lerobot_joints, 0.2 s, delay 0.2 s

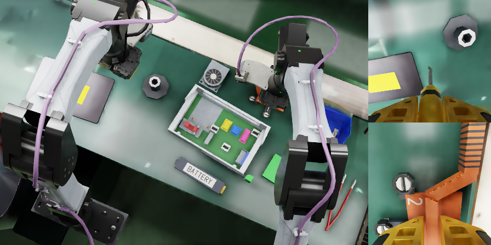R joints 18 136 110 -63 -5 -71, 434 -72 22, -1 9 -100, 100 0 -1, 10. L joints 5 102 87 -76 0 13, 323 257 145, 0 0 -100, -14 -99 0, 19. Camera 57 -7 1064, 22 9 -97, 39 -92 0
{"right_j1.pos": 18.4, "right_j2.pos": 135.8, "right_j3.pos": 110.5, "right_j4.pos": -63.3, "right_j5.pos": -4.5, "right_j6.pos": -71.4, "right_grip.pos": 11, "left_j1.pos": 4.7, "left_j2.pos": 101.6, "left_j3.pos": 86.9, "left_j4.pos": -75.5, "left_j5.pos": 0.3, "left_j6.pos": 12.9, "left_grip.pos": 20}

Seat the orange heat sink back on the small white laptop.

{"right_j1.pos": 18.4, "right_j2.pos": 134.9, "right_j3.pos": 112.3, "right_j4.pos": -66.0, "right_j5.pos": -4.6, "right_j6.pos": -71.4, "right_grip.pos": 4, "left_j1.pos": 4.7, "left_j2.pos": 101.6, "left_j3.pos": 86.9, "left_j4.pos": -75.5, "left_j5.pos": 0.3, "left_j6.pos": 12.9, "left_grip.pos": 5}
